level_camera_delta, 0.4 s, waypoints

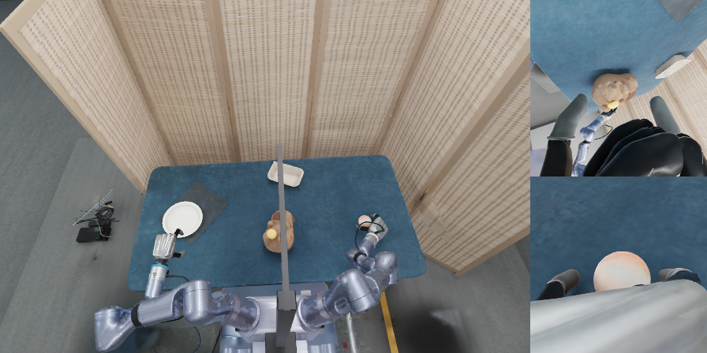R 460 1396 652, -43 57 70, 85 -1 52, 86, tips -8 75 138, -16 150 148, -23 84 86, -35 87 69, -52 89 61. L -383 1208 478, 70 62 36, -16 -36 92, 63, tips 31 89 126, 47 141 140, 41 86 80, 48 89 59, 62 90 47. Camera 1427, -2 83 56, 100 3 0

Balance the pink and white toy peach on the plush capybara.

R500500500500500500456t502512490i497485500 L500500500500500500506t500500500i500500500
